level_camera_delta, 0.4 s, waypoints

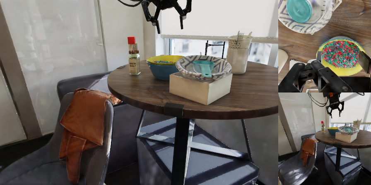R 97 15 564, 20 95 25, -97 15 21, 68. Camera 209, -2 37 93, 100 5 0

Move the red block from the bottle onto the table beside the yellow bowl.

R386488644548480508499
